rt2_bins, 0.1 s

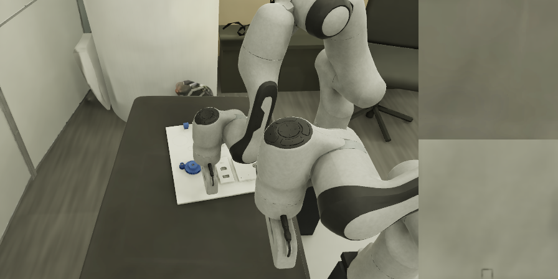R 446 -108 45, 1 -1 -100, 15 -99 1, 9. L 318 245 304, -6 3 -100, -1 -100 -3, 77. Camera 469 584 919, -3 -71 -71, -100 4 0

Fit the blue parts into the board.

0 119 124 132 125 129 128 255 128 128 128 128 128 128 2
